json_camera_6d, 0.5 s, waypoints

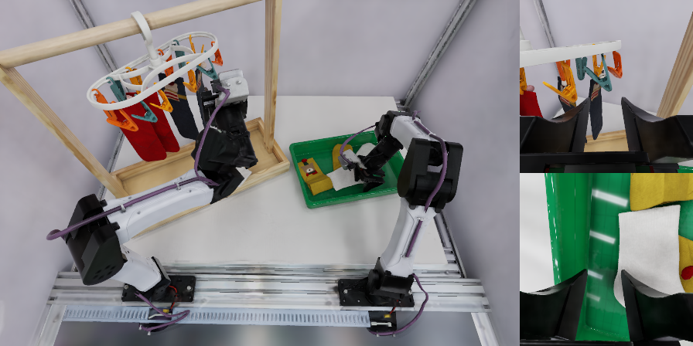R 338 38 938, -44 68 58, -28 -72 63, 47. L -95 -190 628, -29 -92 25, 95 -26 17, 42. Camera 864, -1 -52 -86
{"right": {"position": [0.338, 0.038, 0.938], "rotation": [-0.852, -0.113, -0.512, -0.283, -0.722, 0.631], "gripper": 0.047}, "left": {"position": [-0.095, -0.190, 0.628], "rotation": [0.095, -0.288, -0.953, 0.951, -0.257, 0.172], "gripper": 0.042}}

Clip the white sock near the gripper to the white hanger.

{"right": {"position": [0.303, 0.020, 0.929], "rotation": [-0.816, -0.044, -0.576, -0.326, -0.789, 0.522], "gripper": 0.087}, "left": {"position": [-0.095, -0.190, 0.629], "rotation": [0.091, -0.283, -0.955, 0.953, -0.254, 0.166], "gripper": 0.042}}
